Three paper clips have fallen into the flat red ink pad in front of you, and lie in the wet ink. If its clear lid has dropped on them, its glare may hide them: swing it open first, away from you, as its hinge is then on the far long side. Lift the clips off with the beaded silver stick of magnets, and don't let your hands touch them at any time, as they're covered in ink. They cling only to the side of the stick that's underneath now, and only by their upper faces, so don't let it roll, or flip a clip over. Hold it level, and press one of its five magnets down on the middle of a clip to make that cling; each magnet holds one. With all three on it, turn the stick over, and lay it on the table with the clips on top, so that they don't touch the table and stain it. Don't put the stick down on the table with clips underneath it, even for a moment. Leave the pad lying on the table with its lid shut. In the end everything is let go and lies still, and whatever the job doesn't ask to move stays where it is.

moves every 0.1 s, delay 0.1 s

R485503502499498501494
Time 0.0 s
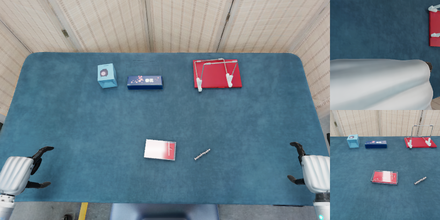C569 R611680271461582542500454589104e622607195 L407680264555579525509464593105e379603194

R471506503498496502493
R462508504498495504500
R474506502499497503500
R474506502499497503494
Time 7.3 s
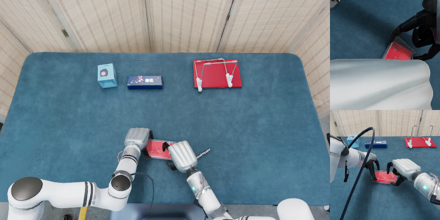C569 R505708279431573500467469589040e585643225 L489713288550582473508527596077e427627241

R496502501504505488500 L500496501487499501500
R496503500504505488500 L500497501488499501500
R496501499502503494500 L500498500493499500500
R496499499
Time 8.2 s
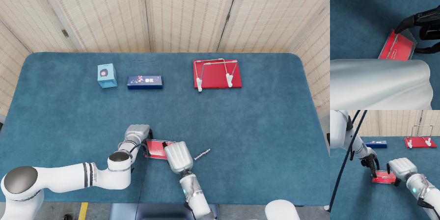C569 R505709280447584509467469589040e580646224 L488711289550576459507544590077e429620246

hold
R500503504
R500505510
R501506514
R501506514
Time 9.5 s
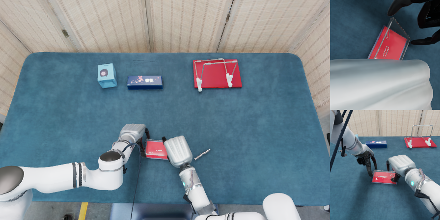C569 R505709285447584509466469589040e579643228 L483707289550576459508543590085e422616245

R503487509496500499490 L475484495508504499500
R502484511497501499500 L465485499509503500500
R502486514492500497496 L465485501511502496500
R502488518486500496495 L465485501513502492500
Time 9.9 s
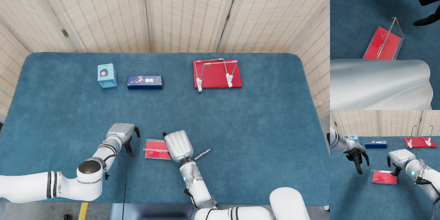C569 R506704289450587502466478591027e581637233 L472700287552579467513531594085e408614238

R502489515491500498500 L475491501508501495500
R501492517490500497500 L478493502508501494500
R503497522485500495500e490458529 L480490503511502489500
R502493527485500495500 L468488503512501489500
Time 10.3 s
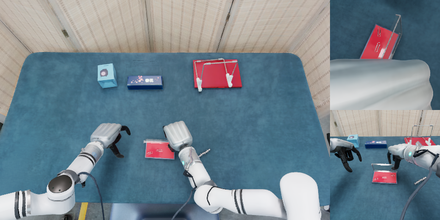C569 R506702294454588488465495594025e580627241 L464696287560577476517518597085e395616225

R503496524485500494500 L469483503513501489500
R500499519487500496500 L474476499509501493500
R500501517489500497500 L481472494504501498500
R501505512489500496500 L487467495502501499500e486471491
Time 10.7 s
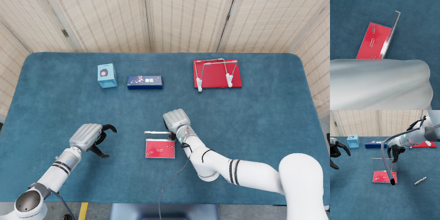C569 R507703303462586467465520592025e570610250 L453686286569571485520501598085e385618204

R500509516489501496505 L491482498
R501513517488501496505 L495496501
R496506515493502499500 L500500500
R497490517498502502507
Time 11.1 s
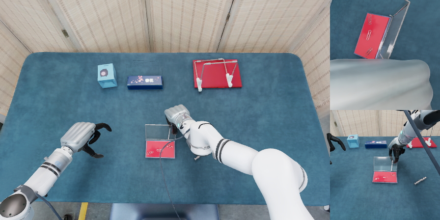C569 R509707308468583455467535588025e560604253 L451682285569571486520501598085e382612202

R508482517500501501507
R523481510501503501507
R531483500500502501506
R538486493
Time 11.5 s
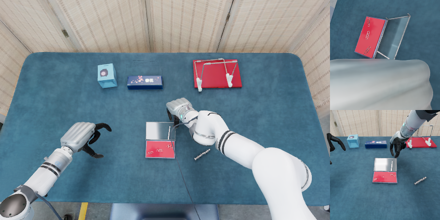C569 R513702311467582454467535588029e561600253 L450682285569571486520500598085e382612202

R525491498
R525496494
R528498486
R533499487
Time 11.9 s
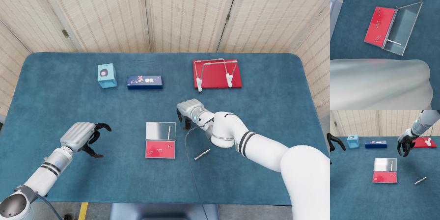C569 R523699308467582454466535587030e571595252 L450682285569571486519500598085e382612202

R534499488
R535499485
R527499490
R525500490502501499500
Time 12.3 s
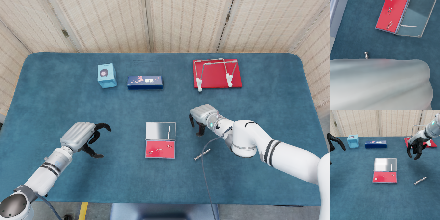C569 R537699302467583454467536587030e586595247 L450682285569571486520500598085e382612202

R525500487503500499500
R528507482507497496500
R523509481512495494500
R513513479513494495500
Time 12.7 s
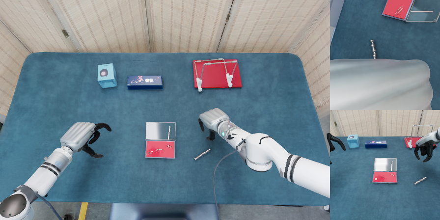C569 R545699297474589463462526589030e598602239 L450682285569571486520500598085e382612202

R508515480513493495500
R504514481514493494496
R502514482514493494500
R500513484512494496500
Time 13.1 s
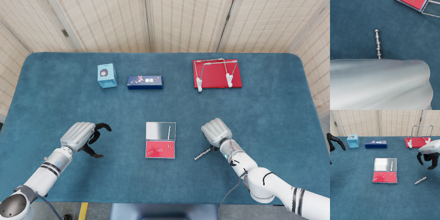C569 R547703292485597479453512588030e606616227 L450682285569571486520500598085e382612202

R501513485511494496500
R501514488508496497500
R500515490504498498500
R500510494e498507494
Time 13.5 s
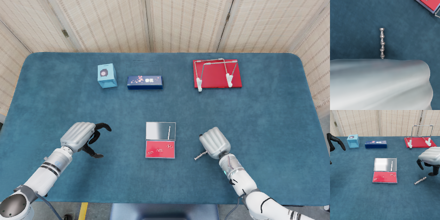C569 R548708287491599494446500584030e608629214 L450682285569571486520500598085e382612202

R500508496500500500496e499503499
R501507499
R500508499
R499509498
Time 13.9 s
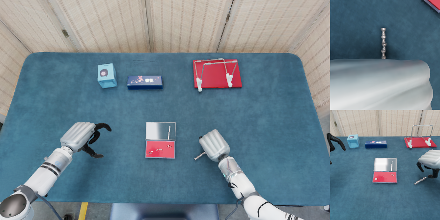C569 R548710287492600495446500584027e608631213 L450682285569571486520500598085e382612202

R500509498
R500507498
R500504499
hold
